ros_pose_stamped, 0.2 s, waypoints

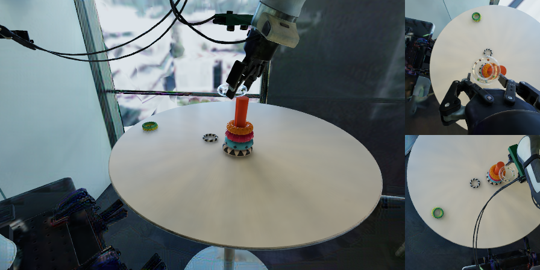R 630 -46 225, -8 41 -91, 98 20 1, 81. Camera 190 -439 394, 55 70 -46, 78 -63 -2
pose: {position: {x: 0.6295, y: -0.0463, z: 0.2248}, orientation: {x: -0.616, y: -0.759, z: -0.136, w: 0.163}}
gripper: {position: 0.0806}

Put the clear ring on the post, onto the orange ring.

pose: {position: {x: 0.6855, y: -0.0363, z: 0.2139}, orientation: {x: -0.604, y: -0.765, z: -0.140, w: 0.176}}
gripper: {position: 0.0555}
